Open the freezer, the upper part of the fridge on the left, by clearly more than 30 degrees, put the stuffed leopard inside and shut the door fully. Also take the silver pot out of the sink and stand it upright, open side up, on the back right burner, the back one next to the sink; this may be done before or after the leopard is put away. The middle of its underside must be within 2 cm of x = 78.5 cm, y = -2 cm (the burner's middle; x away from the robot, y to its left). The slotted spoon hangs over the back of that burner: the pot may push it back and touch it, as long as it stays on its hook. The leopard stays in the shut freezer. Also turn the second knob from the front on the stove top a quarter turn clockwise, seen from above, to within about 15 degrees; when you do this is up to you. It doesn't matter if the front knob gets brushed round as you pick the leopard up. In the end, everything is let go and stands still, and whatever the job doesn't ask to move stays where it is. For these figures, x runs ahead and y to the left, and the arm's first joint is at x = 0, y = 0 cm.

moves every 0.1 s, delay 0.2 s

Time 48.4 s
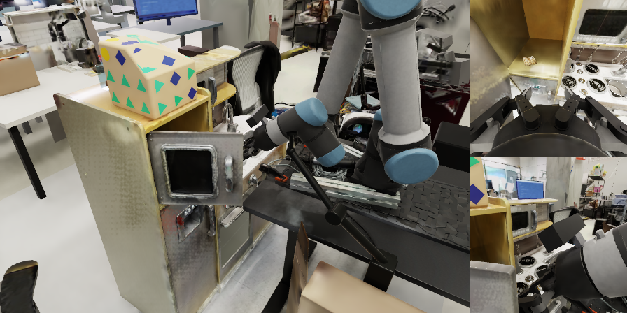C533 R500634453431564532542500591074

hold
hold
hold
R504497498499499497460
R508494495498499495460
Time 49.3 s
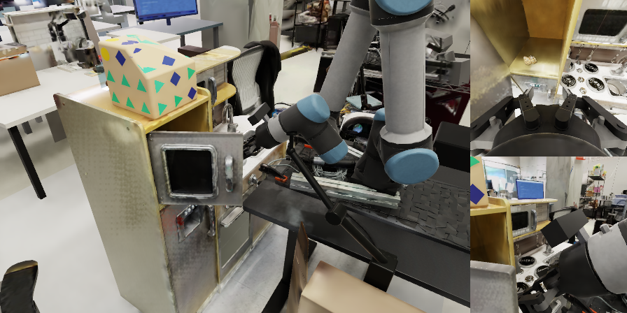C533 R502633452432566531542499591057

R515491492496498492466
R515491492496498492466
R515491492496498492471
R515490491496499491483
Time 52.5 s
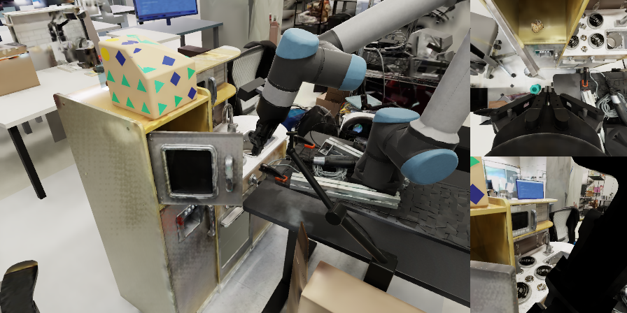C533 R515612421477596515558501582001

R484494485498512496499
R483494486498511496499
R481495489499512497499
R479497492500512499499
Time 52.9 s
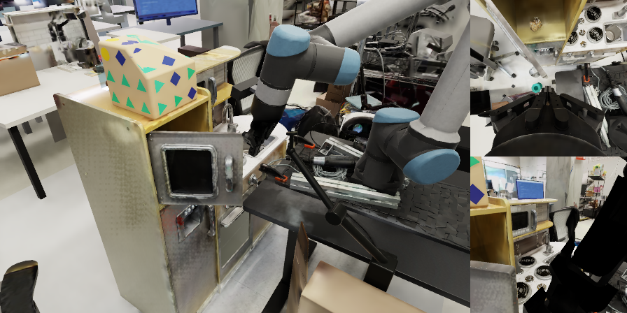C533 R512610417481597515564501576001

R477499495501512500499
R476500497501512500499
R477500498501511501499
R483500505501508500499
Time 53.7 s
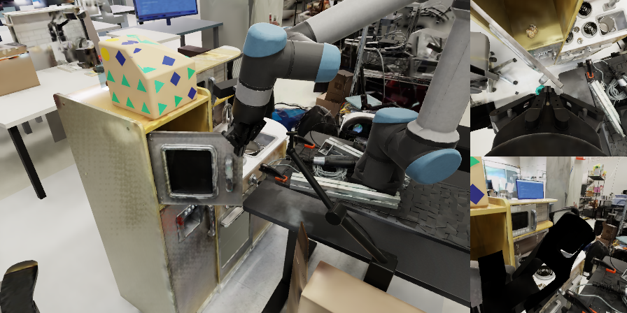C533 R504609416484597519576500565001

R499501520
R499500522502498502499
R499500523503498502499
R499500520502498502499
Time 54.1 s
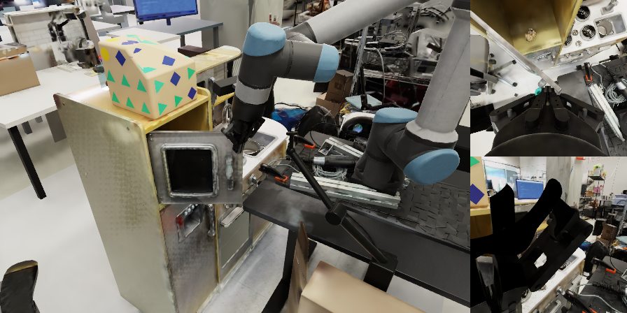C533 R503609420483596520575500566001

R498500522503498502499
R498501523503498502499
R498501520503499502499
R497501522503498502499
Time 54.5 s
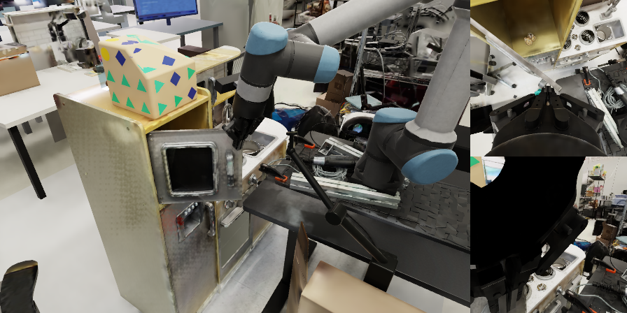C533 R503609425480596521574500567001

R497500523503498502499
R497500520502498502499
R497500522502498502499
R496500523502498502499
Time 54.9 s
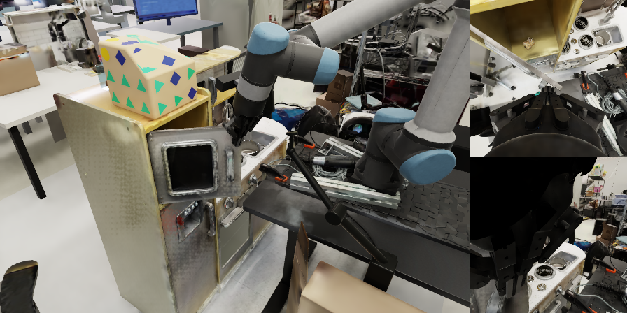C533 R502609429478595523573500569001

R496501520502499502499
R496501522503498502499
R495501523503498502499
R496500520503498502499
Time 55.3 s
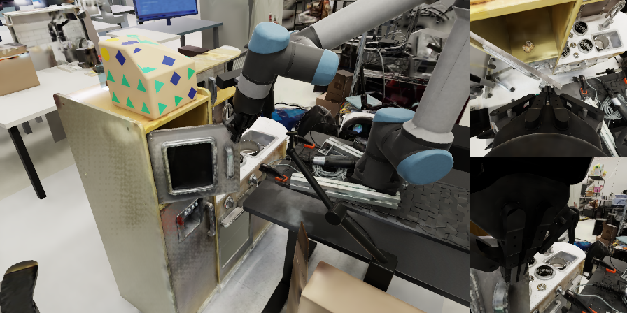C533 R502609433476594524571500570001

R495500521503498502499
R494500522503498503499
R494500519502499502499
R493500521502498502499
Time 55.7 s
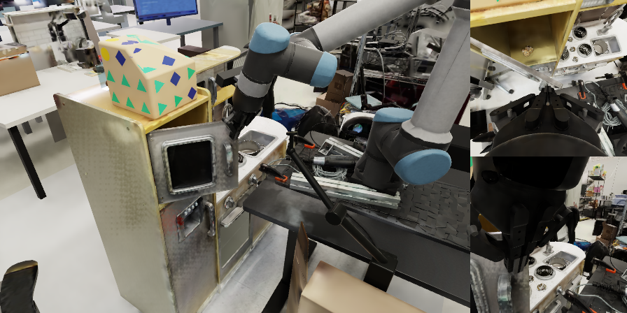C533 R500609438473593526570500572001

R493500522502498502499
R494501519502498502499
R493501520502498502499
R492501521502498503499
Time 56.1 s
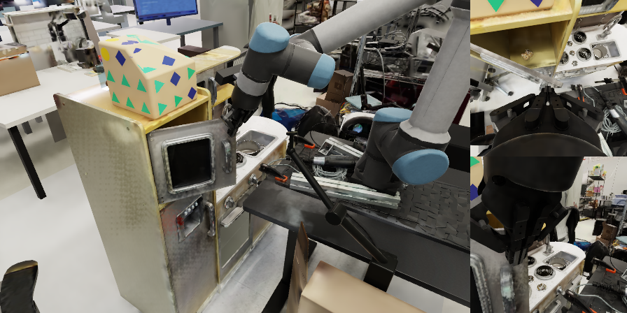C533 R499609442471592527568500573001

R493501518502499502499
R492502520502498502499
R491502520502498502499
R492502518502498502499
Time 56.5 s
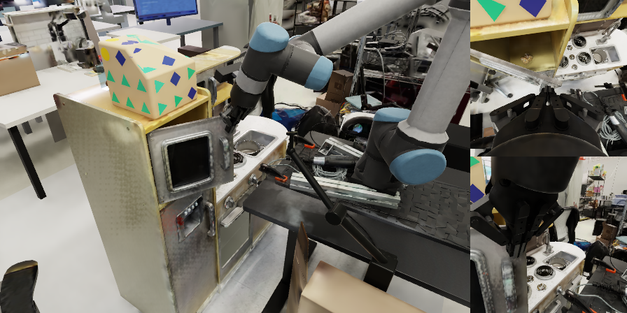C533 R497609446468590528567500575001

R491502519502498502499
R490502520502498502499
R491502517502499502499
R490502518502498502499
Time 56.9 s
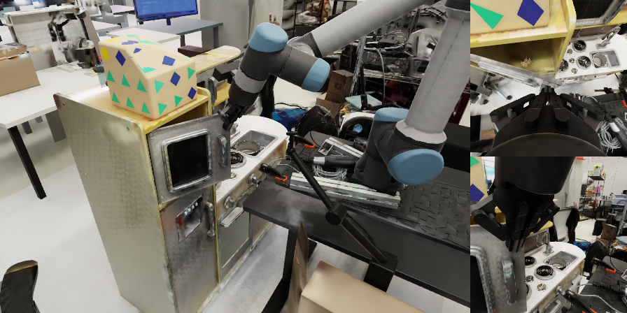C533 R495608450466589529565500576001

R489503519502498502499
R491503516502498502499
R489503518502498502499
R488503519502498502499
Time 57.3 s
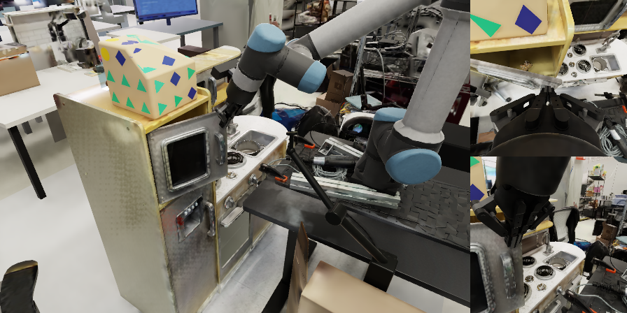C533 R493608453463588530564500577001

R490502516502498502499
R489502517502498502499
R488502518502498502499
R490502515
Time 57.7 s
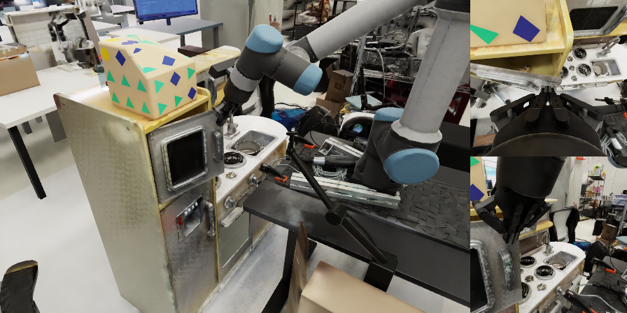C533 R490608457460586531562500578001

R488502516502498502499
R486502517502498503499
R488502515502498502499
R486501515502498502499
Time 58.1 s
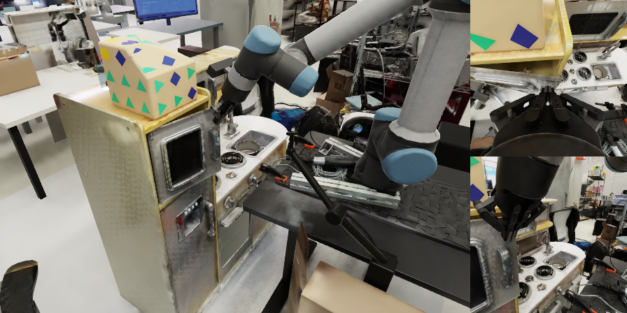C533 R487609460458585532561500580001

R486501515502498502499
R487501515502498502499
R488501513
R489500512501499502499
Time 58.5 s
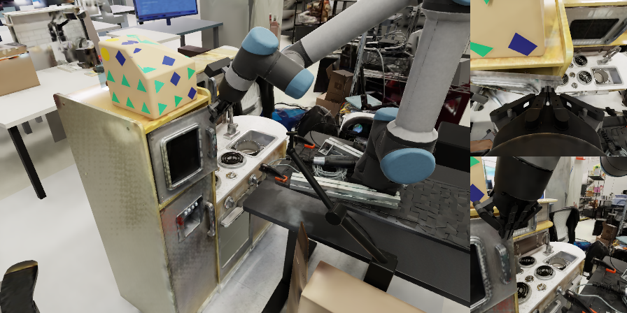C533 R484609463456584532559500581001

R491500510
R492500509
R493500508501500501499
R494501507
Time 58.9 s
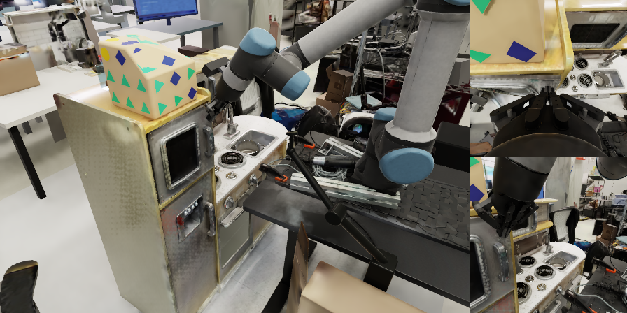C533 R482609465454583533558500581001

R495501507
R496501506500500501499
R496500506
R497500506
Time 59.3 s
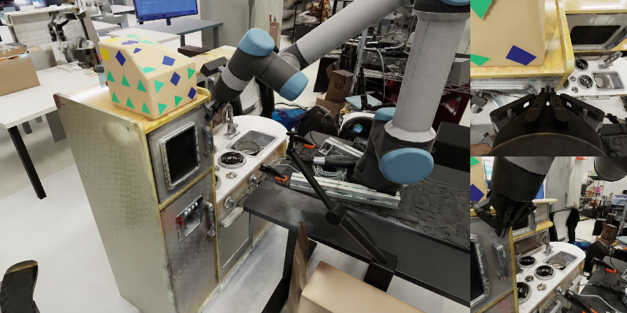C533 R481609466454582533558500582001

R497501505
R498501505
R498501504
R498501504
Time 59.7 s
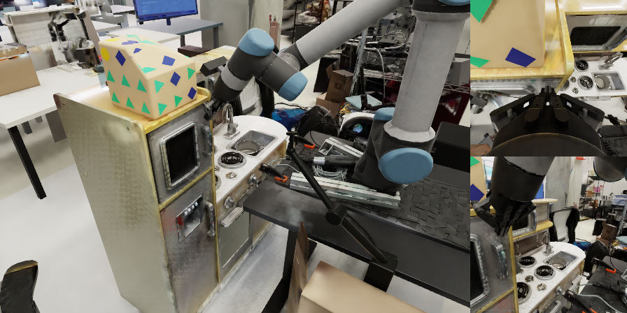C533 R480609466453582533557500582001

R498501504
R499500504
R501500502
R504500499
R500500500
hold
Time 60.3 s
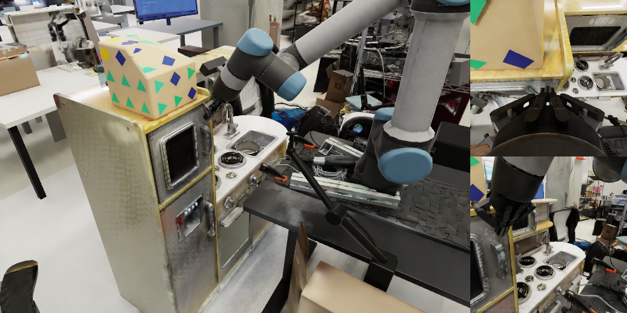C533 R480609467453582533558500582001

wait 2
R501500499
R502499499
R497499502
R497499502
R497499502
R498499502
R497499502
R497500502
R497500501
R499500500
R501500499
R503500498
R505500497499500499499
R506500496
R507500495
R508501495
R508501495
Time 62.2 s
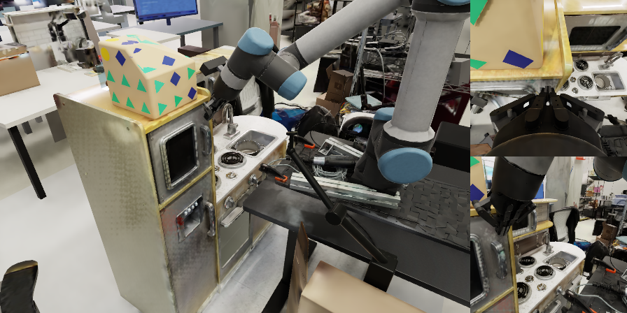C533 R481609467454582532558500582001

R507501495
R507501495
R506501495
R506501495500500499499
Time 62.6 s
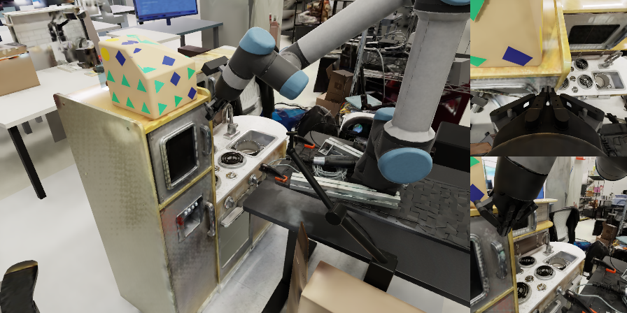C533 R482609466454583532558500582001

R506501494
R506501494
R506501493499499499499
R507501493
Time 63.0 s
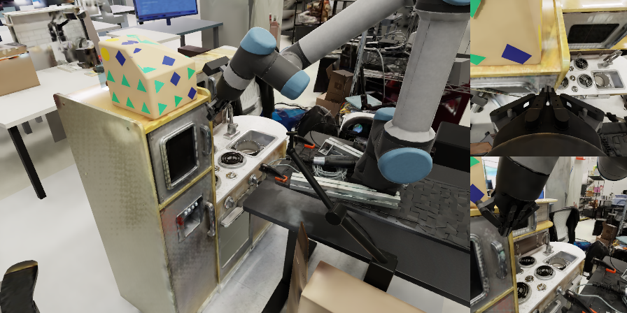C533 R482609466454583532558500581001

R507501493
R507501494
R506501494
R505501495
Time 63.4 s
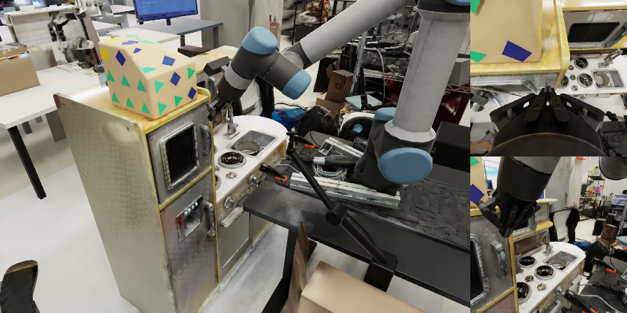C533 R483609466454583532558501582001

R504501495
R503500496
R503500496
R503500496
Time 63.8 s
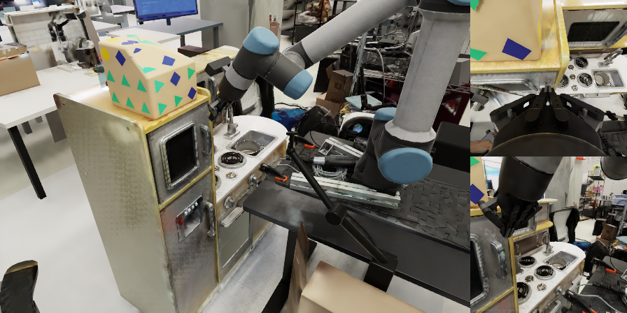C533 R484609465454583532558501582001

R502500496
R501501497
hold
hold
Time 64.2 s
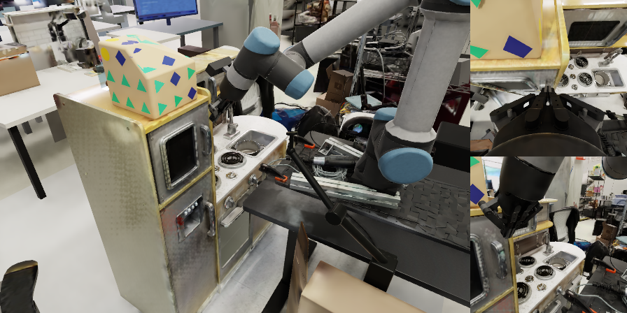C533 R485609464454583531557501582001

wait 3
R509507511499500496499
R533527531497500490499
R567550552492500482499
R596569563487501477499
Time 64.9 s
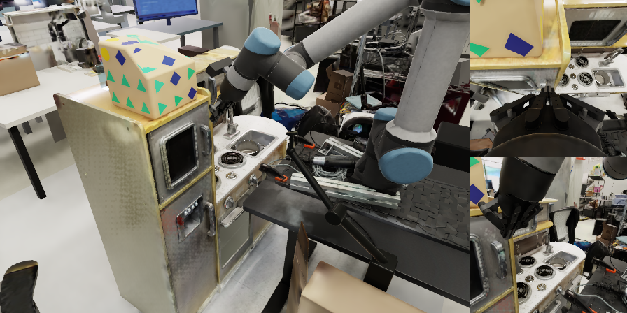C533 R486610465455584531557500582001

R585559551488501481499
R589559542485501482499
R574547528487501487499
R554534518490501491499
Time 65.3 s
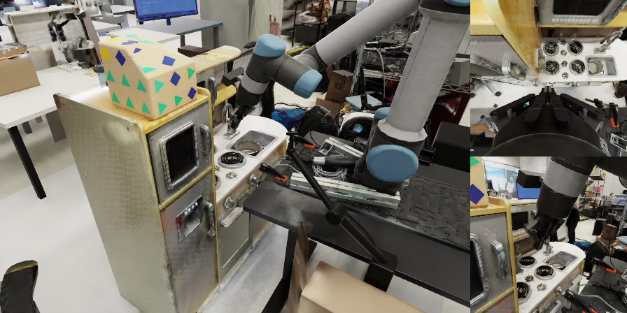C533 R503623477469592524557497582001

R535521511493501495499
R519511506496500497499
R510505503
R505502502
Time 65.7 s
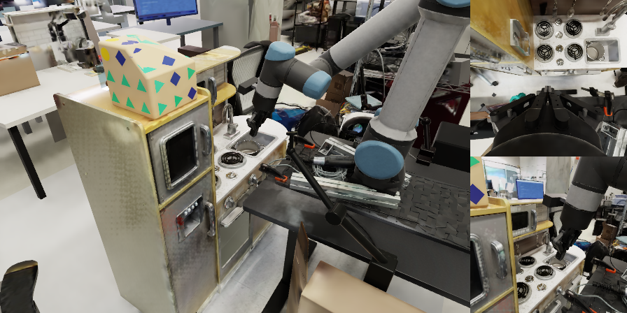C533 R518633483478596516557500582001

R503501502
R501500502
hold
hold
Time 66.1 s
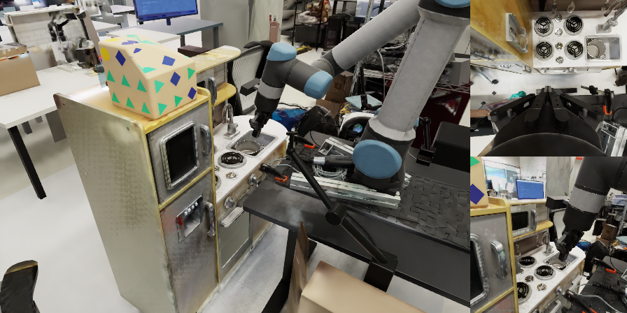C533 R519633483479597515557500582001

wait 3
R496500502
R489504510
R477509521
R464518535499500499499
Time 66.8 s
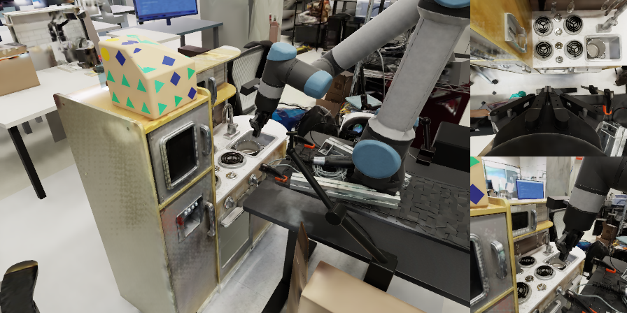C533 R519633483479597515557500582001

R451529549
R441543562498500497499
R434559571498500497499
R432576578498500497499
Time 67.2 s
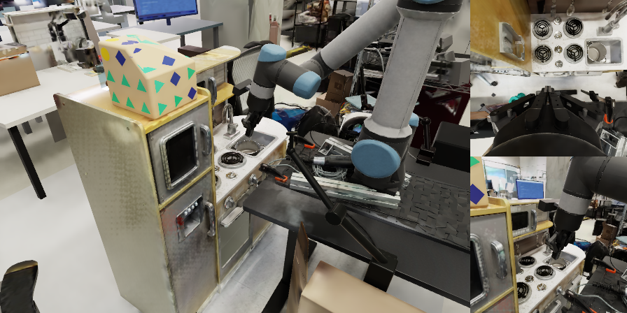C533 R512637490480597514557500582001

R448564561
R451575562499500498499
R455585560498500497499
R458598561498500497499
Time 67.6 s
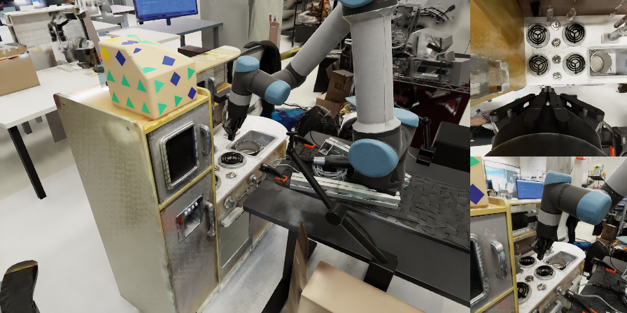C533 R496651507482598513557500582001

R463605559498500497499
R470604552
R478592542
R486572530
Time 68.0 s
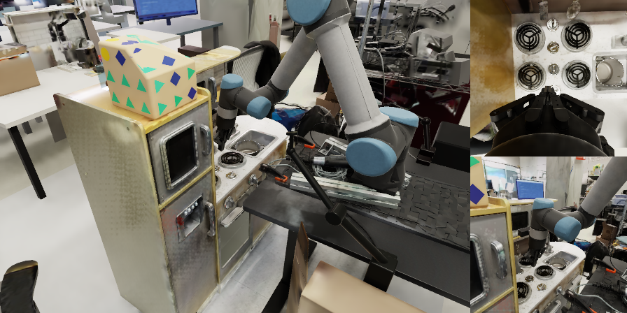C533 R485676523485598511557500582001

R492548519
R496529510
R498516505
R499508502
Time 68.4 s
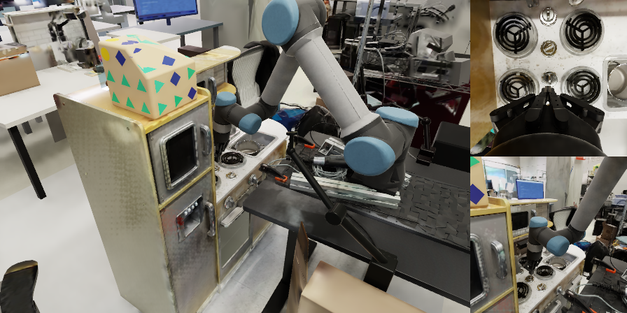C533 R482691530485598511557500582001

R500505501
R500502501
R501501500
hold
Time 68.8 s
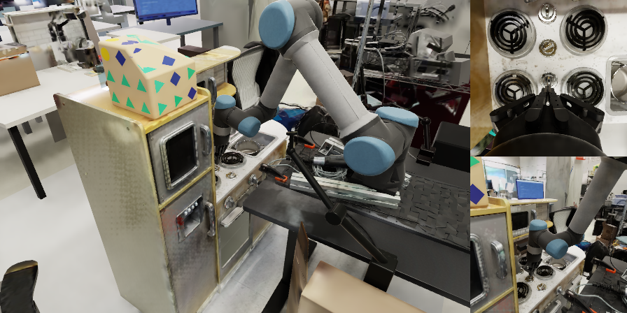C533 R481694531485598511557500582001

hold
hold
R499501501498500497529
R497503502496499495529
R495505504495499493529
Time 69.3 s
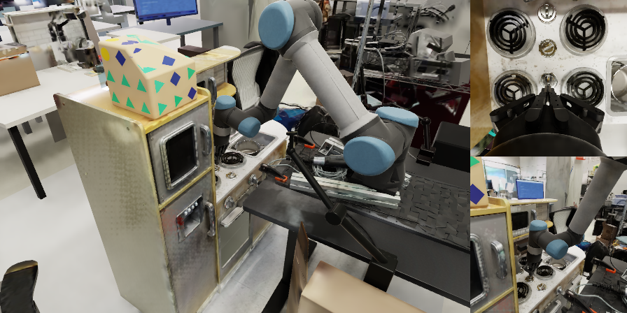C533 R481694531485598511557500582001

R494506505495498493529
R494507505495498493521
R495506503496498494505
R496505503497499495500
